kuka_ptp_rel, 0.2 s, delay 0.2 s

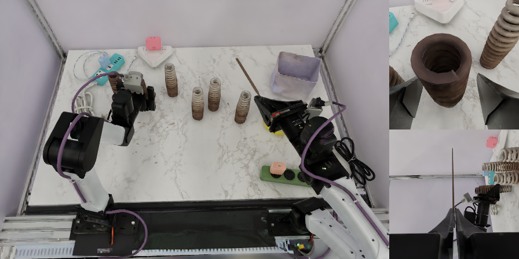R joints 20 40 30 8 -2 90, 273 -155 301, 92 39 -1, -1 0 -100, 3. L joints -11 101 36 54 -1 0, 451 222 93, 96 -16 -21, -16 -99 0, 76. Camera -184 15 936, 49 1 -87, 2 -100 -1

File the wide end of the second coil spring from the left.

R: GRIP(0.0)
L: PTP_REL {A1 0.02, A2 0.21, A3 0.04, A4 0.15, A5 0.02, A6 0.01}
L: GRIP(76.3)
